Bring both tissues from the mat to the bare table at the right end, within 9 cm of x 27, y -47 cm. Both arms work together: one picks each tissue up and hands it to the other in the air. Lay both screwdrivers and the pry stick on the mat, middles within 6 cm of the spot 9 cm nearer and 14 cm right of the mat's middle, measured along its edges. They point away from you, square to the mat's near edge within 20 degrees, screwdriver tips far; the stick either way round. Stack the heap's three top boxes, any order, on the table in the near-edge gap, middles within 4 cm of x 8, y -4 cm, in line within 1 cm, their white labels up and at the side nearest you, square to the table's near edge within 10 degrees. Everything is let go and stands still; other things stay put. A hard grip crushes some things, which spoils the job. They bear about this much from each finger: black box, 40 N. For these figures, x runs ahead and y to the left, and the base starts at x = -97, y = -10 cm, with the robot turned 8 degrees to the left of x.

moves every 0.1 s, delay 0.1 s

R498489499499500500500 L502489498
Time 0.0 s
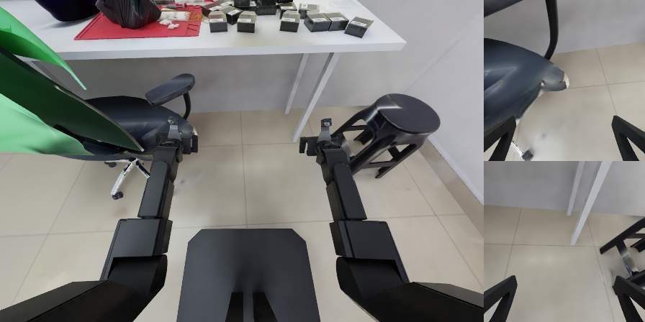C561 R572628349510551585599485498099e577606231 L435627351492552585599514501099e429606233

R497478497498500501500 L503480496497500499500
R493455497500500501500 L507459496498500498500
R492443497500500502500 L508445495499500498500
R490435497501500502500 L508434497501500498500
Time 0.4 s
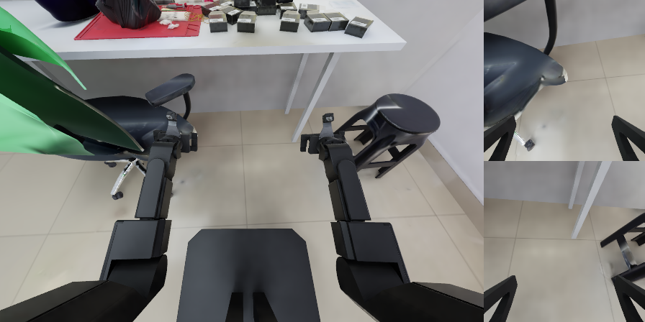C561 R571621346509558581599486499099e577606232 L437620348492559580599513500099e429606234

R490430499501500502500 L508429498501500498500
R490428499501500502500 L509430497501500497500
R489429499502500503500 L509430497501500497500
R489432498502500503500 L509433496501499498500
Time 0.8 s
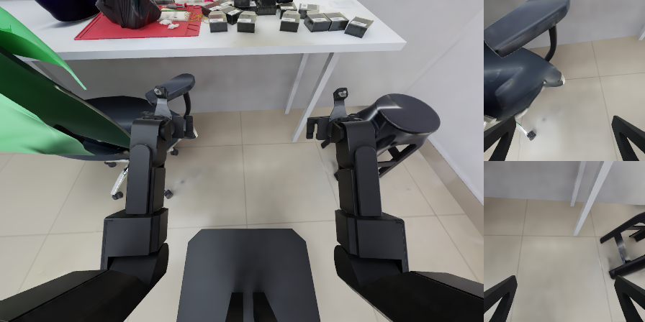C561 R567599344508564577599488499099e577605239 L440598345493564577599511500099e429605241

R488434497501500503500 L510432496501500498500
R487434496500500503500 L512435495500501497500
R489436495500500503500 L513435496501501496500
R489456500503499502500 L509458498
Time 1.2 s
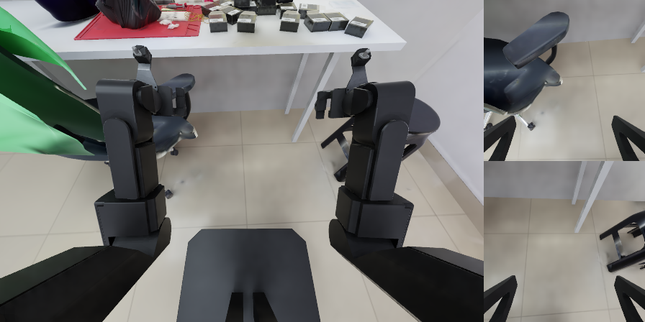C561 R561575342503567574600497499099e581597254 L445574343498566575600502501099e424596255

R510464490496500490500e647337562 L490464489495500510500e362337561
R507460486492500493500e596317561 L495457486493500508500e414325559
R495440487495499497500e546327556 L508439487495501504500e460336554
R500432486495501496500e522344537 L502432485496499504500e480351535
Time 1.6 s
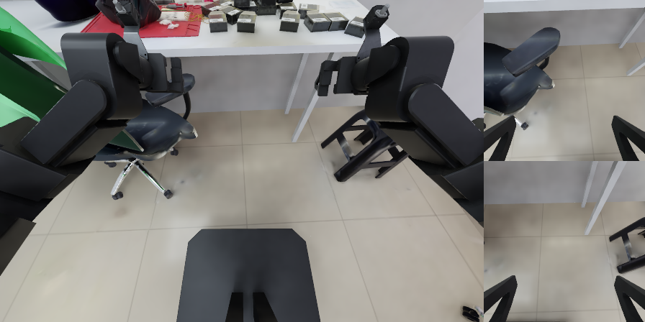C561 R556560341499570571600499502099e617554275 L449559342501569572600500499099e389553275

R506429488497503496500e508371516 L494430487498497504500e491375513
R497431491499501498500e497402504 L502434490499500502500e501407501
R493438493500500500500 L508444491498501500500
R491446493498500501500 L508446492498500500500
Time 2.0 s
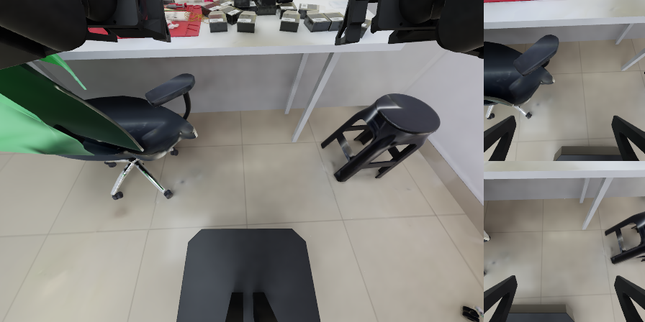C561 R556534336501575566600498500099e620507284 L450533337499574567600501500099e386507283

R490455497 L507455495498500499500
R493459502502500501500 L507462499
R498481503 L503483501
R501491505 L502495503
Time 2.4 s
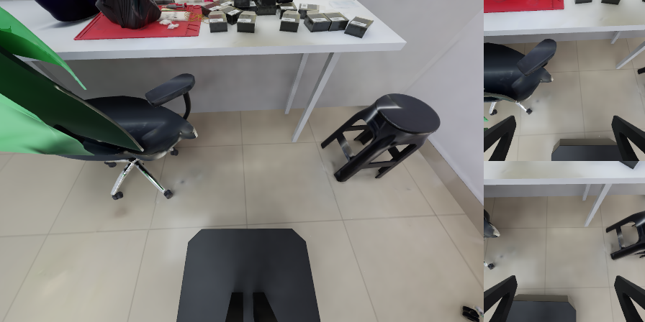C561 R553519333499578563600500502099e618491281 L452517334500575566600500500099e387491280

R500496503 L501500503
R499496503 L501501502
R499496503 L501501502
R499497502 L501501502
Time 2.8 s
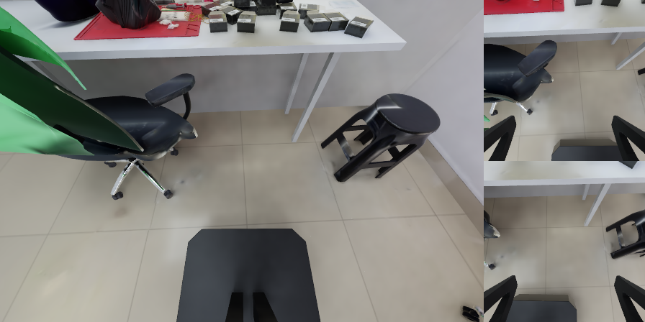C561 R553519334499578563600500501099e618491281 L452517334500575566600500500099e388490280

hold
hold
hold
hold
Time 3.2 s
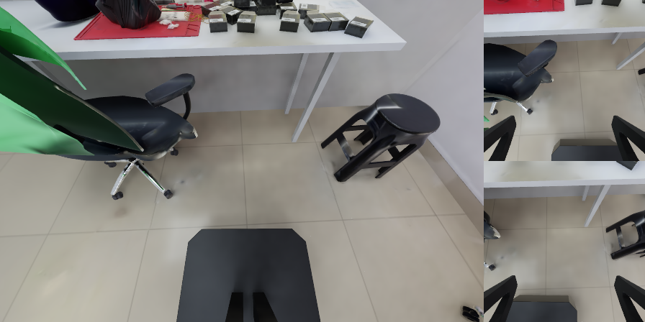C561 R552519334499577563600500501099e617490282 L452517335500575566600500500099e388490281

hold
B505500501
B510499501
B515499501
B518499501
B520498501
B520498501
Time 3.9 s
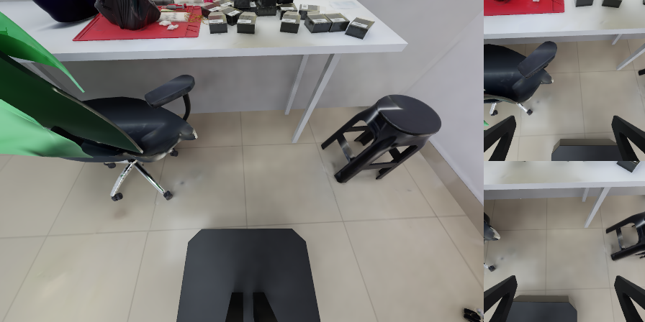C561 R555519332499577563600500502099e621491280 L455517332499575566600500501099e392490277

B520498501
B520498501
B520498501
B520498501
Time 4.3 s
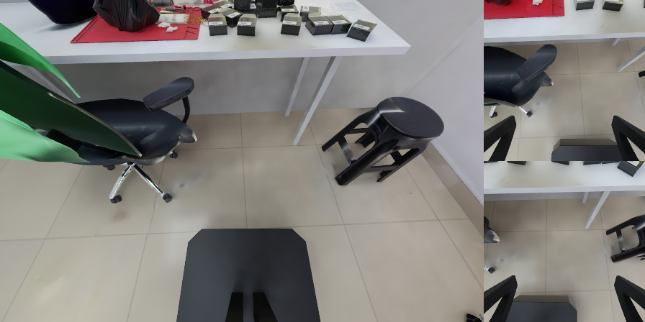C561 R556519333499577564600500501099e621491281 L456518334500575566600500500099e392491279

B520497501
B520497501
B520497501
B520498501
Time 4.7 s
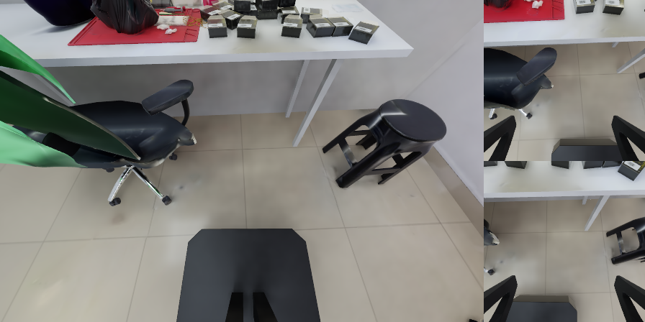C559 R552517338499577564600500502099e618489285 L452516338499575566600500501099e388489283

B520498501
B520498501
B521498502
B521497501
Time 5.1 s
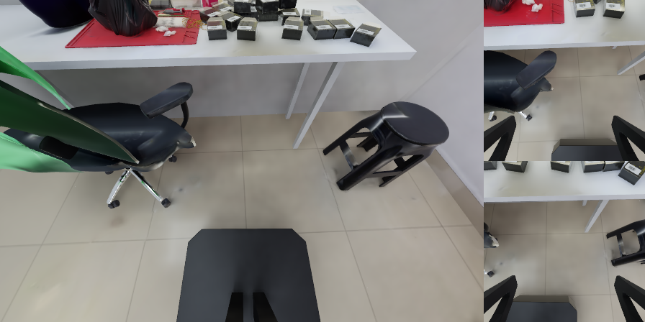C561 R556519336499577564600500502099e622491284 L456518336499575566600500501099e392491281

B521497501
B520497501
B520498501
B520498501
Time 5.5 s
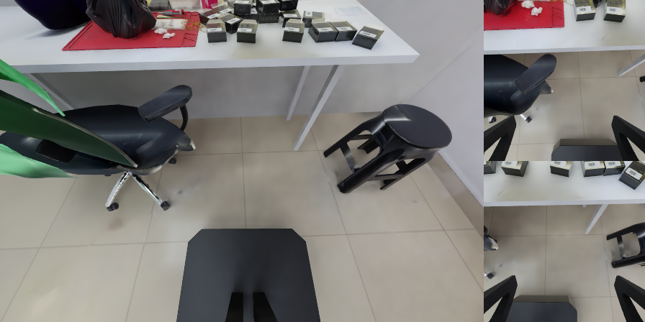C561 R555518335499577564600500501099e620490283 L455516336500575566600500500099e391489281

B520498501
B520498501
B520498501
B520498501
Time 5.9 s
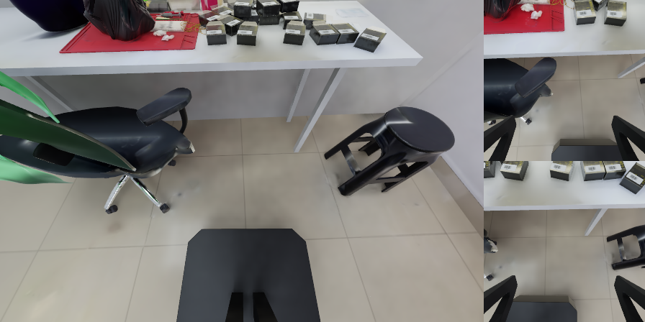C561 R556518336499577564600500501099e621490283 L456517336500575566600500500099e392490282

B520498502
B520497502
B520497501
B520497501
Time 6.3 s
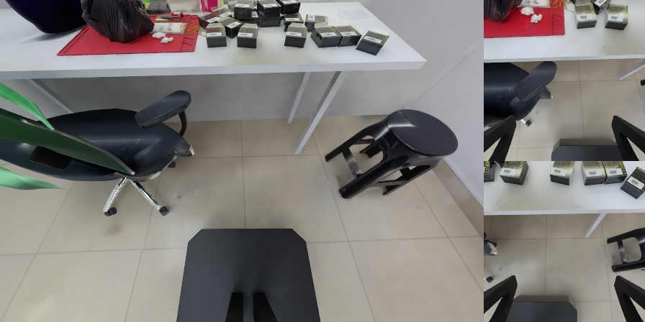C561 R557517336499577564600500501099e622489283 L457516336500575566600500500099e393489282

B520498501
B520498501
B521498501
B521498501
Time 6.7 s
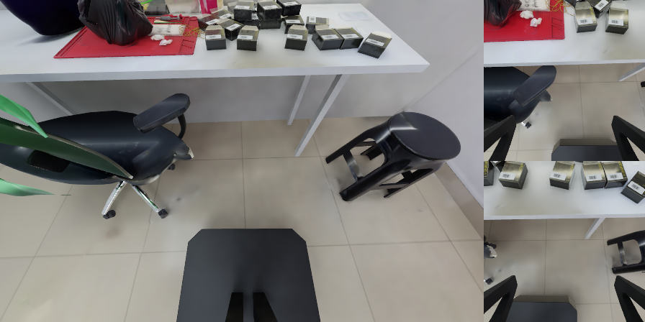C560 R556518334500577564600500501099e621490281 L457517334500575566600500500099e392490280

B521497501
B520497501
B520497501
B520498502
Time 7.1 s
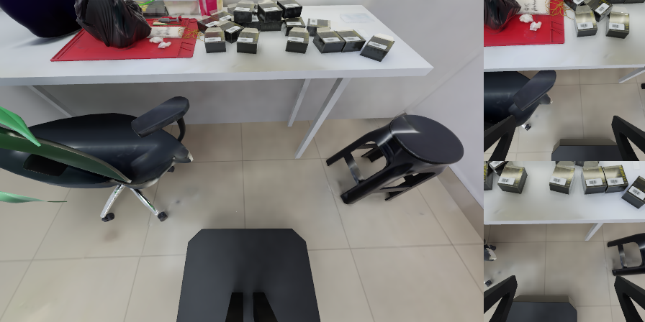C561 R553517336498577563600500504099e620489285 L454516333498575566600500503099e391489277

B520498501
B520498501
B520498501
B520498501
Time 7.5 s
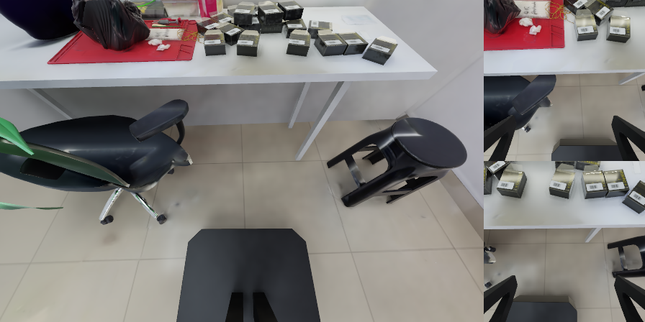C561 R558519336499577564600500501099e623491283 L458518336500575566600500500099e394491281

B520498501
B520497501
B520497501
B520497502
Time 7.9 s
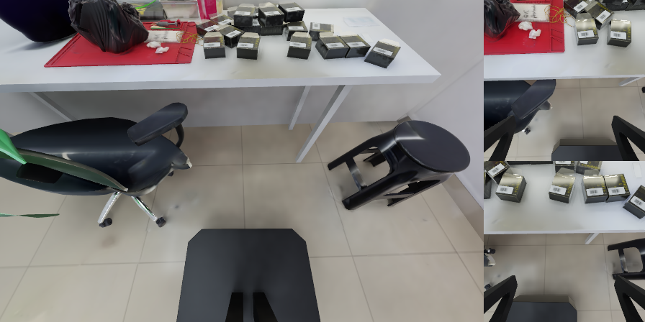C561 R555516336500577564600500501099e620488282 L455515336500575566600500500099e390488282

B521498501
B521498501
B521498501
B520498501
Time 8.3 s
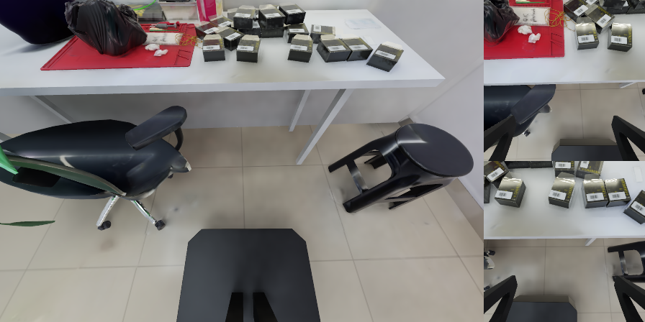C561 R556518335499577564600500501099e621490282 L457517336500575566600500500099e392490281

B520498502
B520498502
B520497501
B520497501
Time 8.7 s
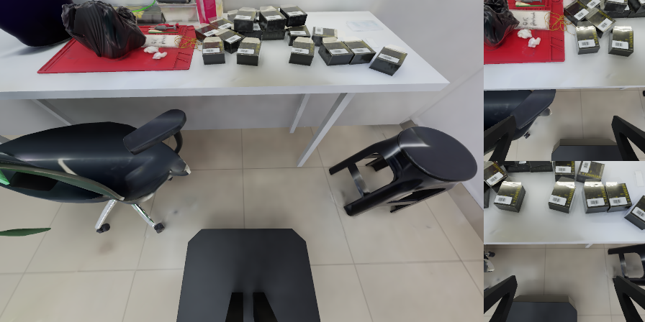C560 R556520336499577564600500501099e621492283 L456518336500575566600500500099e392491282

B520497501
B520498501
B520498501
B520498501
